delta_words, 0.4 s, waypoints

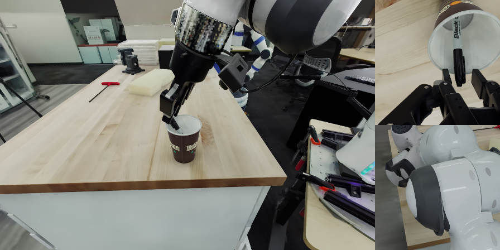R -41 194 327, -35 93 14, -38 0 -92, 34. Camera 317, 0 56 83, 100 1 0

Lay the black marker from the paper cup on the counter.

R right 0 tipaway 0 close 34
